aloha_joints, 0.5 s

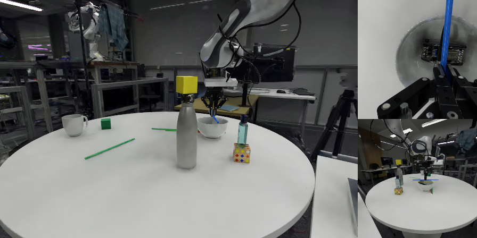R joints -12 28 -10 -108 8 135 27, 593 -229 115, 0 1 -100, 80 60 0, 7. Camera 185 591 328, 58 -77 -26, -80 -60 1
[-0.203, 0.480, -0.180, -1.885, 0.144, 2.357, 0.463, 0.08]

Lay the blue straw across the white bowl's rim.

[-0.210, 0.532, -0.172, -1.855, 0.156, 2.379, 0.455, 0.00]
